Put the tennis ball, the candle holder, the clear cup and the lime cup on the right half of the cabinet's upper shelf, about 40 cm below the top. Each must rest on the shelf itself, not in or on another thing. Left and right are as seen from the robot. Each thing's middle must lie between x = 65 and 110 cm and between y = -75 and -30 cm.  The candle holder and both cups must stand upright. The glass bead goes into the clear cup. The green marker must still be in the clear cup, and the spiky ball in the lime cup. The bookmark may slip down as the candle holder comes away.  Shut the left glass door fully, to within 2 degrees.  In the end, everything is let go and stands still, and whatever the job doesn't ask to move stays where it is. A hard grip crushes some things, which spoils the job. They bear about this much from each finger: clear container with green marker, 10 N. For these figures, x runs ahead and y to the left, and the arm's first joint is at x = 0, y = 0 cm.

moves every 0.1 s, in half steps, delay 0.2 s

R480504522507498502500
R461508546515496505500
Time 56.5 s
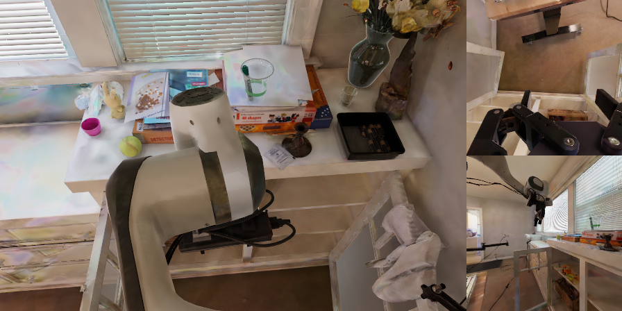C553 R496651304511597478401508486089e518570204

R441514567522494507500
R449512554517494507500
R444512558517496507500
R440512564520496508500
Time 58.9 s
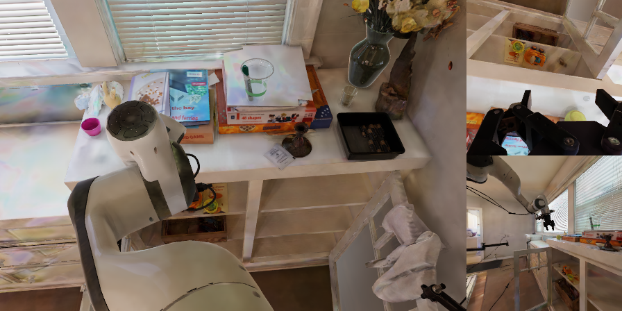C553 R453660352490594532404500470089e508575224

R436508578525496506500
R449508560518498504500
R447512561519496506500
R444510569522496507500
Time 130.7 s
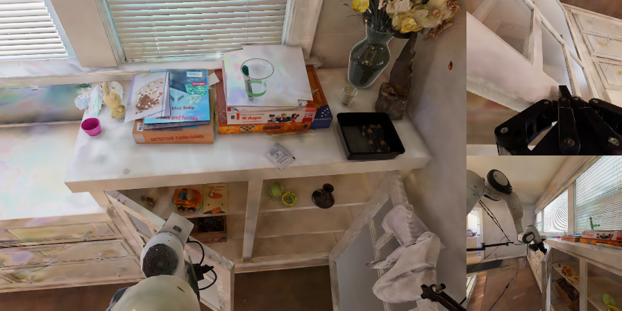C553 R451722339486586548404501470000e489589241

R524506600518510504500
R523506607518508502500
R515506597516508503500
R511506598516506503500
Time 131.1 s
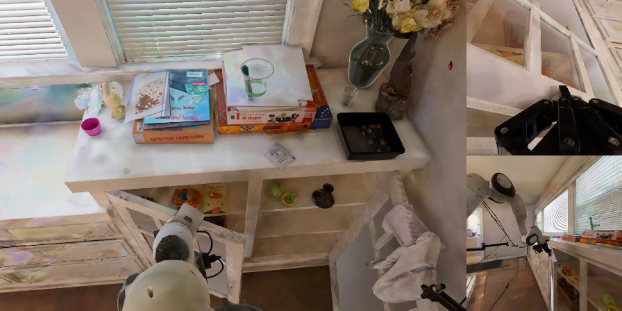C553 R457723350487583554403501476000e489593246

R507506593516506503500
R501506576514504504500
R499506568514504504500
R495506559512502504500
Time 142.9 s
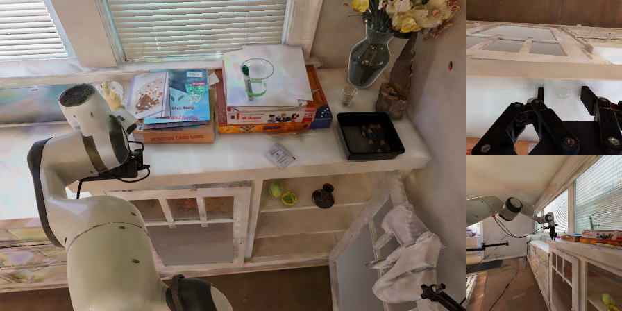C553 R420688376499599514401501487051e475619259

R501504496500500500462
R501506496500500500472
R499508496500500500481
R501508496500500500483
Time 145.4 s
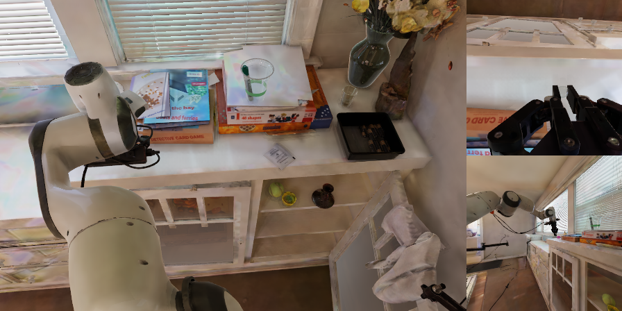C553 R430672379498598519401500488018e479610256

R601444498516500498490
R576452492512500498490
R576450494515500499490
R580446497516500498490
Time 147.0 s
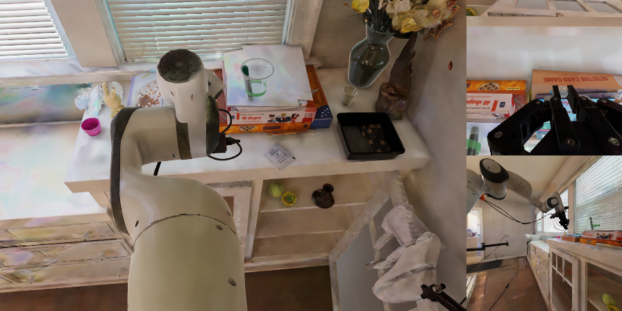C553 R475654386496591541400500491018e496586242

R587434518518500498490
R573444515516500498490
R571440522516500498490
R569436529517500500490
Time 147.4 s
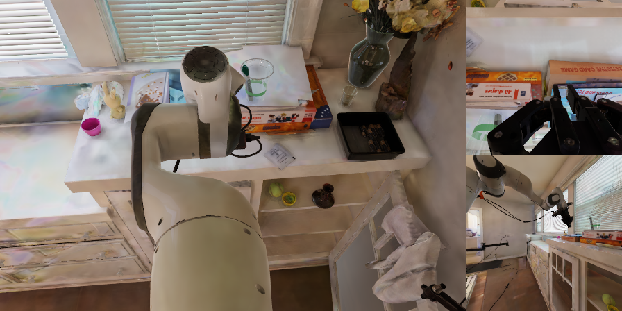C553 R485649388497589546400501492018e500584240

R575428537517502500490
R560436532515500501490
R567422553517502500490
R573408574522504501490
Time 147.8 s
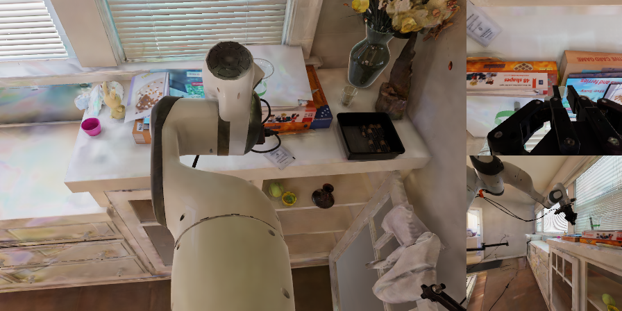C553 R494645391497587550400501493018e503583239

R578394602523506500490
R581390622523508498490
R570400628520508497490
R559410626516508497490
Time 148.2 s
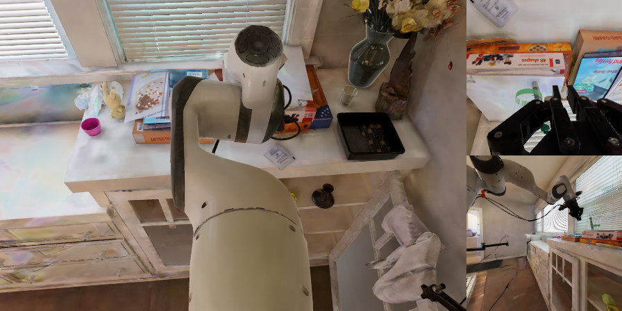C553 R504636397497583556400500495018e505584241

R536434596511504496490
R517456566507502495490
R501470540505500496490
R495474523
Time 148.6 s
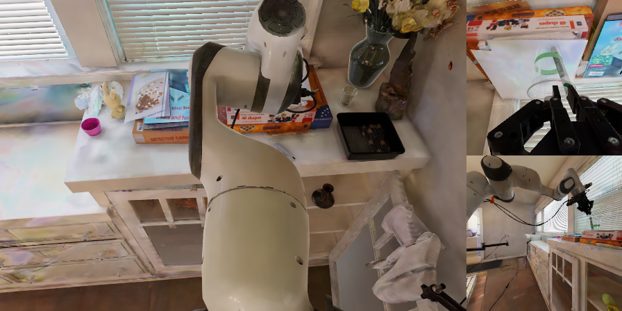C553 R515624412500578563400499500018e507593253

R496472514
R501472508
R502472506
R499478504
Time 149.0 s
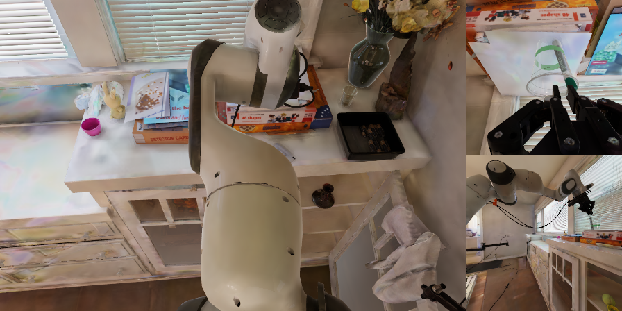C553 R515624415501578563400501500018e507597257

R497486503
R497494503
hold
hold
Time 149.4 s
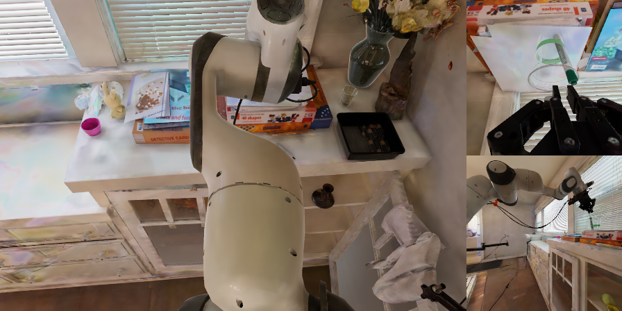C553 R515621416501577564400501499018e508598258

hold
hold
hold
hold
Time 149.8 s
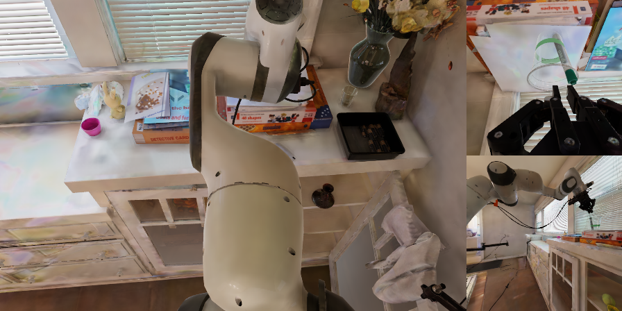C553 R515621416501577564400501500018e508599259

R509518514
R516534528
R518536532
R517542536
R513536536
R507530532
R503522527501498497490
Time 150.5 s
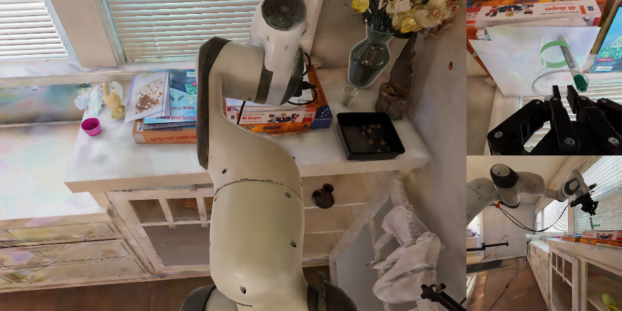C553 R518626420501577563400500501018e509602262

R502518523
R498514520
R498514518
R497514516
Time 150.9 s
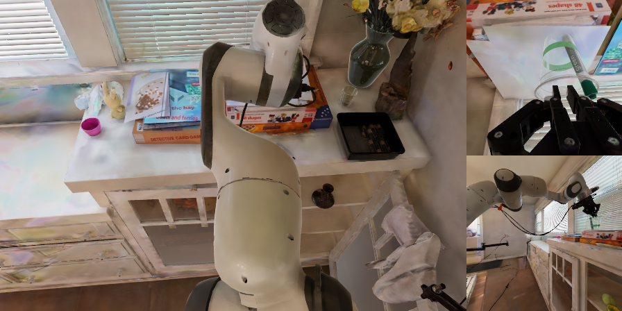C553 R519631423501577564400500501018e510607265

R496516514
R498514513
R497510510
R498504507
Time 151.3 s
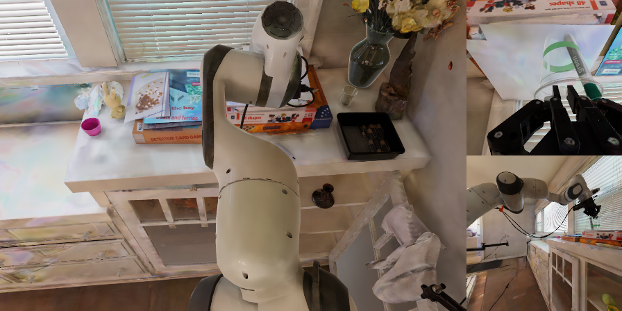C553 R519633425501577564400500501018e511610267

R497502503
hold
hold
hold
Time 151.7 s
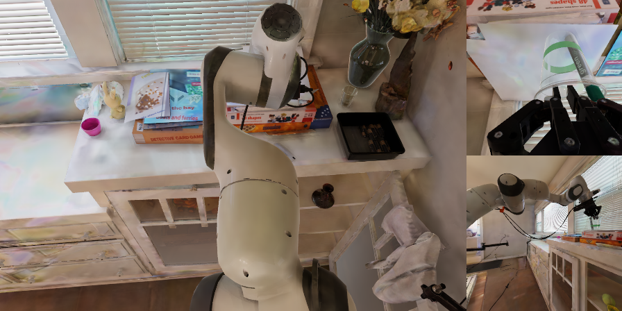C553 R519634426501577564400501501018e511612268

hold
hold
R500500500500500500514
R500500500500500500509
R500498500500500500509
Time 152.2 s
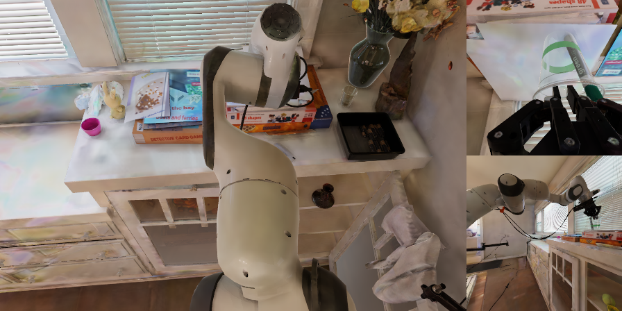C553 R518634426501577564400501501018e511612268

hold
R501478485
R502460470
R502448453504502499500
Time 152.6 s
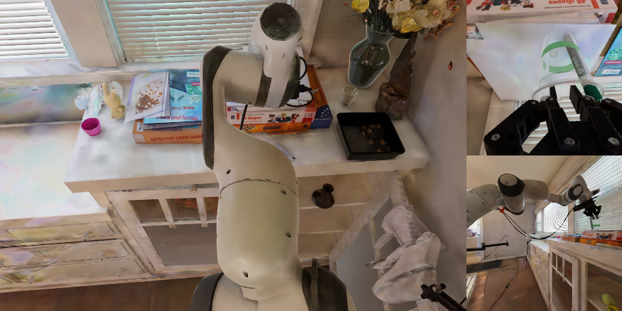C553 R518633426501577564400501500026e511612268

R501446436506502498500
R498454422510500499500
R497468414510500499500
R499486418508498497500
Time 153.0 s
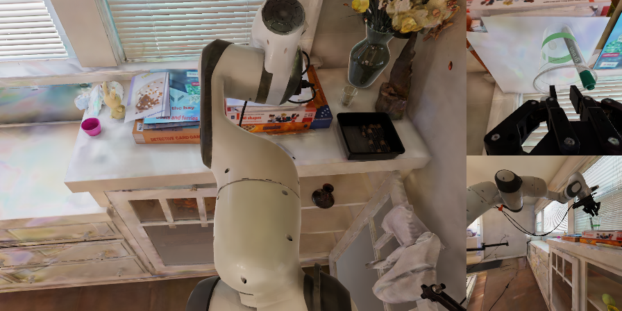C553 R518626424501575566400500502026e510606265

R499496420507496495500
R499500426506494494500
R501502432506494494500
R500502439506494494500
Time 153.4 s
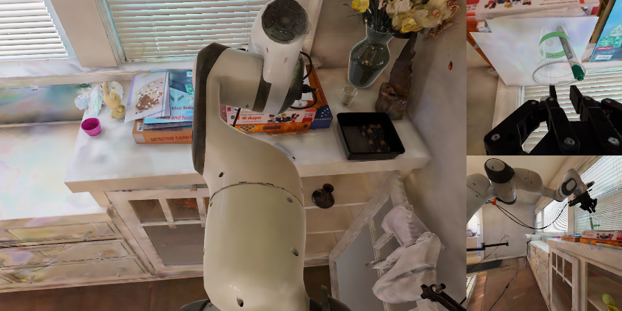C553 R517621418501571570400498503026e507596256

R500500445504496494500
R501498449504496494500
R501496453506496494500
R501496455506496494500
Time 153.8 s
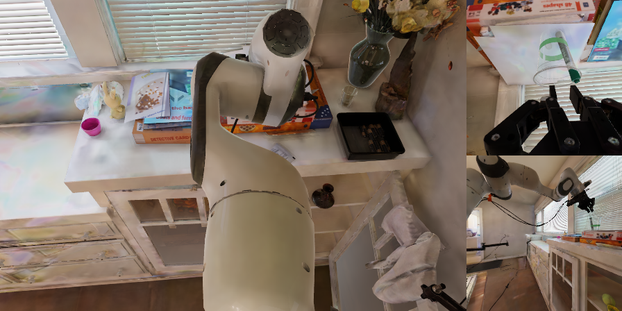C553 R517620412501570572400498503026e507589249

R501498460506496494500
R501502466504496494500
R501502472504496492500
R502502476502496493500
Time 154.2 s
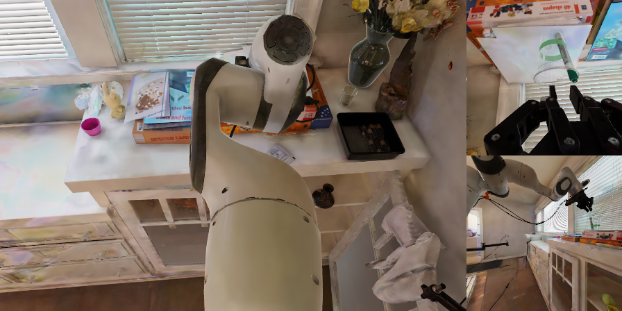C553 R517619409501568573400498503026e507586245

R501502478502496493500
R502502480504496492500
R502506480502496495500
R502512482
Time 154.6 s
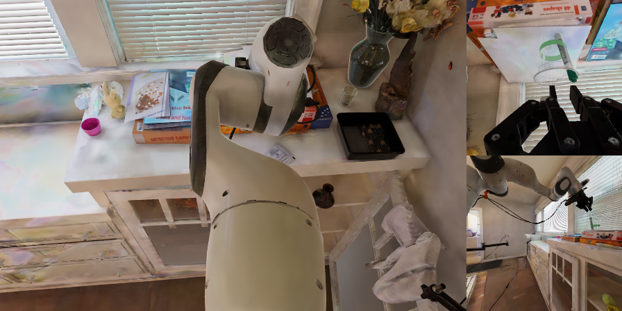C553 R517618408501567574400499503026e507585244

R504516488
R504514494
R502508499
R501502504
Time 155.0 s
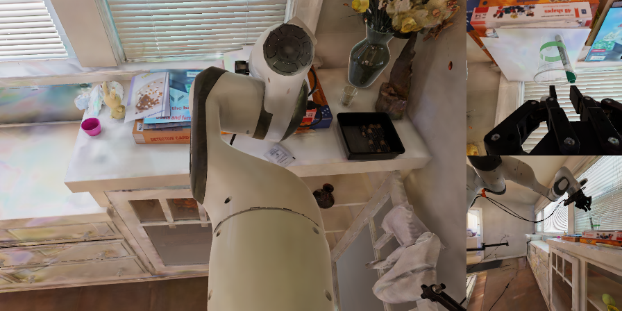C553 R517618405501567574400500501026e508583241

R499498504
R499496504
R499496504
R499498504
R499498504
R499498504
R499498504
R499498504
R499498504
R499500504
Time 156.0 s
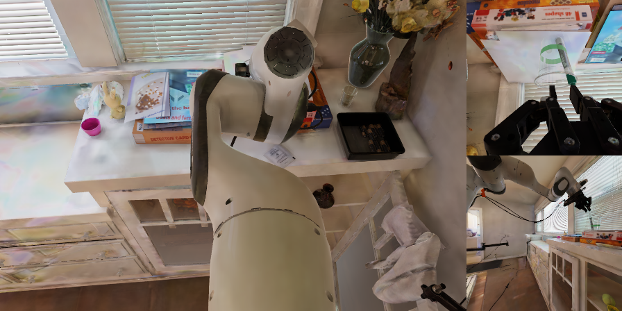C553 R517619405501567574400501501026e508583241

R501502504
R501502504
R501502504
R499504504e498504505
R497510503496502499500e498504507
R492520501493504498500e498504507
R487530498491506499500e498506507
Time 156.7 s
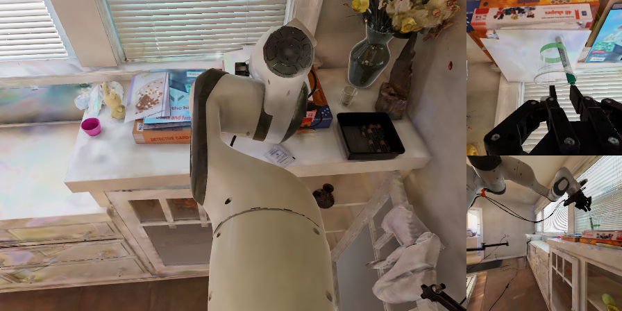C553 R517619405501567574400501501026e508583241

R479542495487508500500e499506509
R476552492484512502500e501506510
R475562490481514500500e502508512
R476568487480518498500e505508513
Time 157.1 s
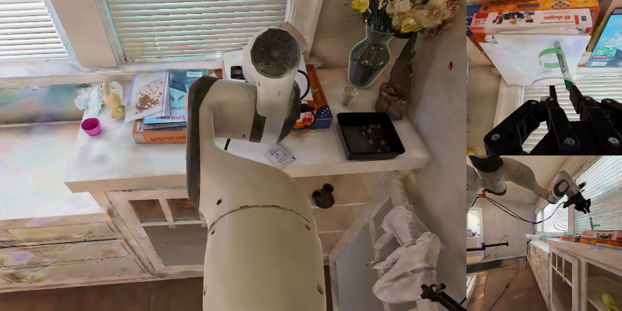C553 R515623406504569572400503502026e507584242

R478570486482520496500e503510514
R482572485483524495500e503510516
R484570484485526495500e503512516
R488570483487530492500e506512517
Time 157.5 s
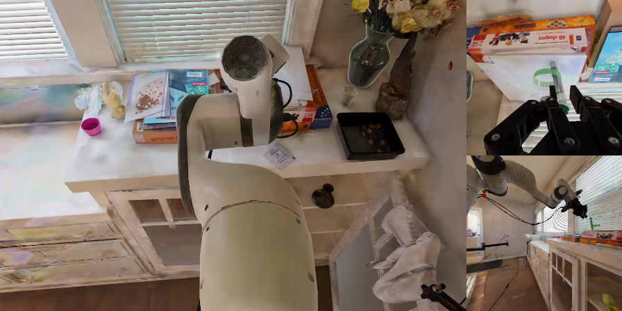C553 R510633404511574566401507509026e507586244

R492566484490532491500e506512517
R497558486496534489500e506512517
R502550489500534489500e506512517
R506542492506534487500e506514517
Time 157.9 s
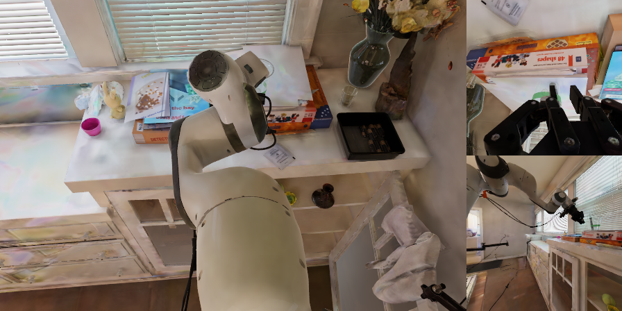C553 R507644402524577559403514521026e507587246

R507534495511534488500e509514518
R508524499517534488500e509514518
R508514504521532488500e508512516
R507504508526530491500e508512516
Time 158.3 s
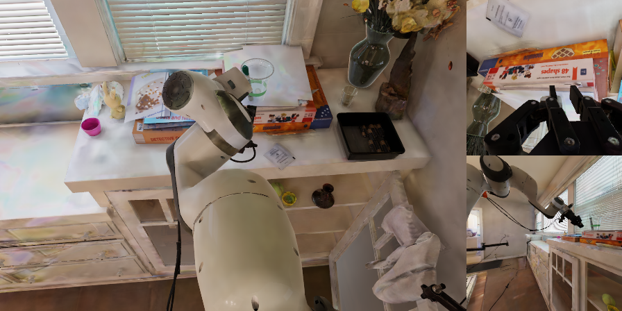C553 R506651402538572557409520535026e507589249

R506494511531526491500e509512514
R505486513533524492500e511510513
R503480516536522494500e511510513
R502474516537518497500e510510511
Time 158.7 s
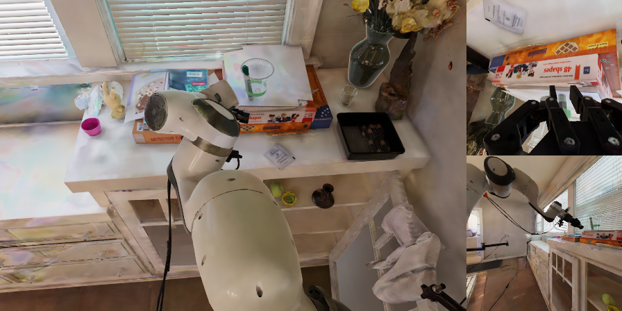C553 R506653403550561561415521549026e508591251

R498472518538516499500e510508509
R498470518536514500500e510508509
R497468516532512501500e509506507
R496468514530510502500e508506506
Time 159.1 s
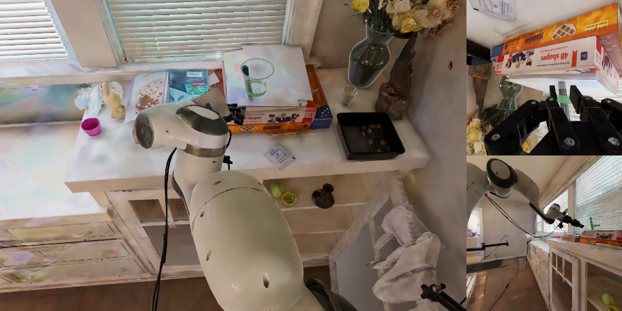C553 R505650406556548568419513558026e509592253

R498470511527508503500e508504504
R501476508522506503500e508502504
R503482503516506503500e507500502
R506488500509504501500e504500501
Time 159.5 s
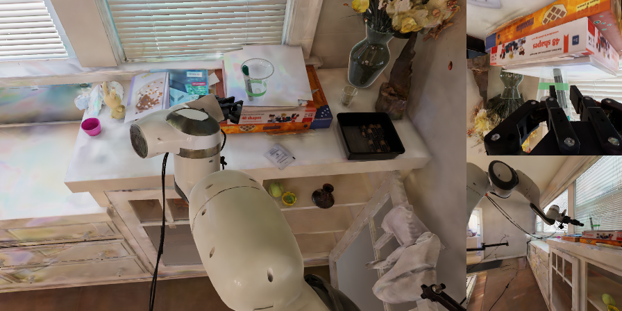C553 R503647409558539572421505561026e509593254

R508492497504504501500
R508492497
R507494495
R507494495
